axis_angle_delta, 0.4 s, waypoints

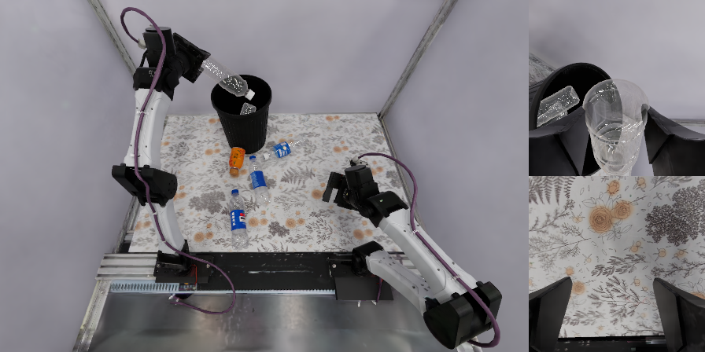R 214 -234 130, 62 5 -78, -20 -96 -22, 88. L 563 222 427, 95 -11 -30, 19 -57 80, 51. Camera -123 11 855, 51 1 -86, 0 -100 -1

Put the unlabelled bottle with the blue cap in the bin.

right position: 0.0 0.0 0.0; gripper: 8.8
left position: 4.9 -5.6 -5.8; rotation: 0.97 -0.26 -0.03 27.4; gripper: 4.5
